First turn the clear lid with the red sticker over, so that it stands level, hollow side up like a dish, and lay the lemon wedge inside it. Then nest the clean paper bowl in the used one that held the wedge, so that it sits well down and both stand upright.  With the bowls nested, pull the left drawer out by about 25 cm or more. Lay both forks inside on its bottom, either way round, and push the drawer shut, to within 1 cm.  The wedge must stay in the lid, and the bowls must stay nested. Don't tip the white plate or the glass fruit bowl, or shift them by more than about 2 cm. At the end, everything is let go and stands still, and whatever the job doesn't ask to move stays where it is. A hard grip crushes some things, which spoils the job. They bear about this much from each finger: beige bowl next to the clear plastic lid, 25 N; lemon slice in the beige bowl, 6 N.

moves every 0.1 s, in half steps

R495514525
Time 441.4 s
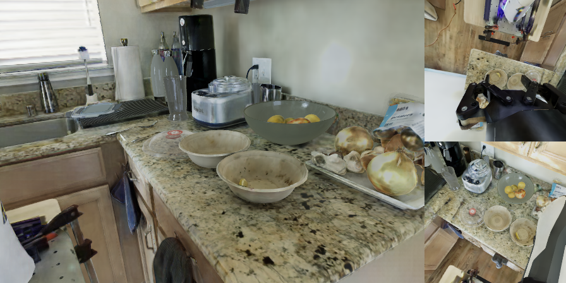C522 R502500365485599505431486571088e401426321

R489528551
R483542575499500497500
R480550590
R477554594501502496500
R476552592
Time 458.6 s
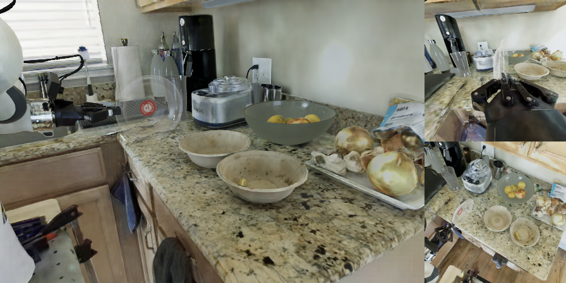C522 R428557462586511549549499413009e388443378

R507468490368488417491
R507468490368486417491
R507468490369486415491
R507466490369486415491
R507466490369486415491
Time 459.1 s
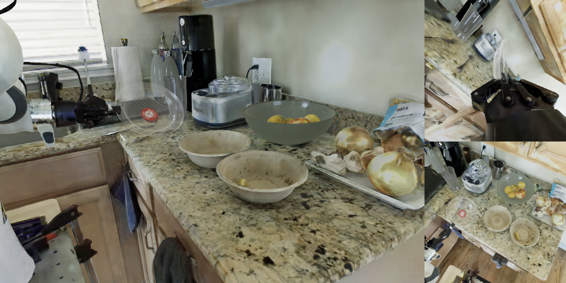C522 R428557462586511549539423450009e388443379

R504468491369488415491
R504492491407492437491
R504516491445496460491
R507540490475498476491
R505556493490500483491
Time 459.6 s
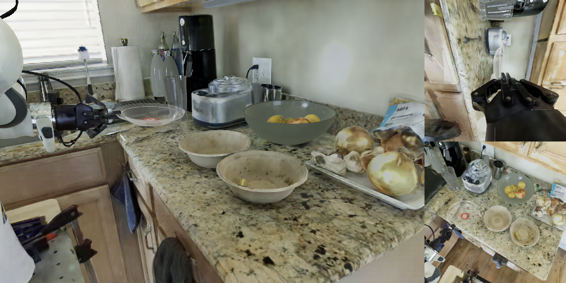C522 R428560461586511549512401502008e388444380

R506564499496502488491
R502566504501502488491
R503562507504502491491
R503556507506502492491
R503540507506502492491
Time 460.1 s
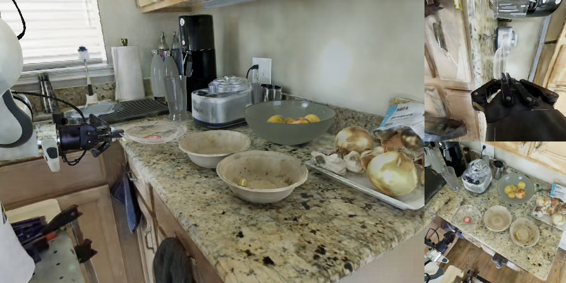C522 R428576460587512549510401507008e383455389

R508526503507502493491
R510516500507502493491
R513506499507500493491
R514502497506500492491
R511496498506500492491
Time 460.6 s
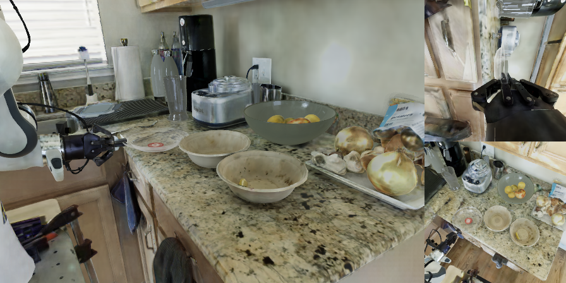C522 R429582460587511549509401507008e382460393

R508498498506502492491
R506500499507502493491
R506504499506502495491
R504502498505502493491
R504498498505500493491
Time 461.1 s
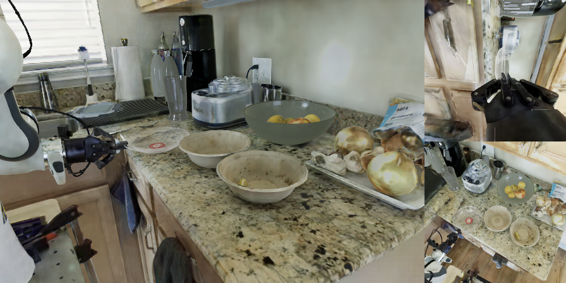C522 R430584460587511549509401506008e381462395

R504494498505500493491
R504490498505500493491
R504490498505502493491
R503490499505502493491
R503488499505502493491
